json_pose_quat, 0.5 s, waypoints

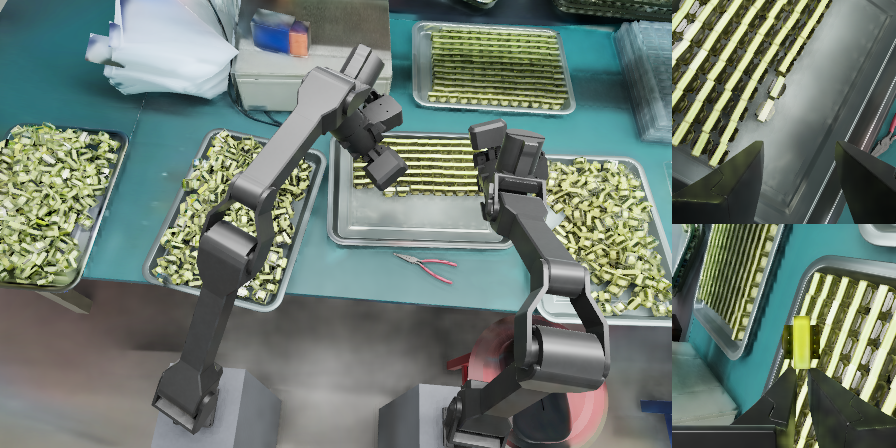R 481 -267 128, 81 -6 -59, -57 -33 -75, 4. L 436 -58 157, 11 -47 -87, -82 -54 19, 36. Camera -36 -1 853, 44 2 -90, 8 -100 2
{"right": {"position": [0.481, -0.267, 0.128], "rotation": [0.241, -0.720, 0.524, -0.386], "gripper": 0.004}, "left": {"position": [0.436, -0.058, 0.157], "rotation": [0.193, 0.862, -0.440, 0.160], "gripper": 0.036}}

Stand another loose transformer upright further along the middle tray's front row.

{"right": {"position": [0.438, -0.107, 0.230], "rotation": [0.632, -0.535, 0.488, -0.276], "gripper": 0.000}, "left": {"position": [0.380, -0.023, 0.271], "rotation": [0.257, 0.950, -0.121, 0.132], "gripper": 0.034}}
